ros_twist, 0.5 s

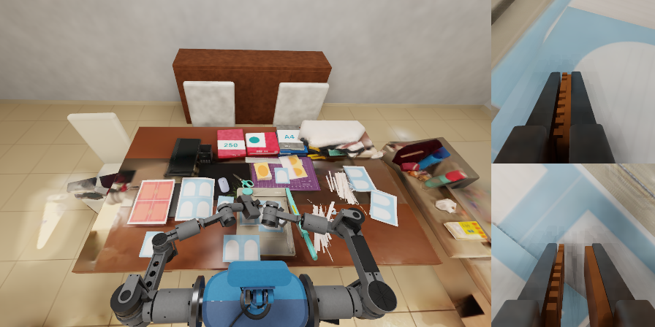R 419 -166 68, 20 -23 -95, -76 -65 -1, 9. L 498 -81 61, 34 -72 -61, -90 -43 0, 0. Camera -64 48 1156, 63 -3 -78, -2 -100 3

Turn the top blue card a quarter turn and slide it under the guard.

right_twist: {linear: {x: -0.119, y: -0.026, z: 0.159}, angular: {x: 0.57, y: -0.13, z: -1.43}}
right_gripper: {position: 0.019}
left_twist: {linear: {x: -0.015, y: -0.048, z: 0.000}, angular: {x: -0.04, y: -0.04, z: 0.01}}
left_gripper: {position: 0.000}
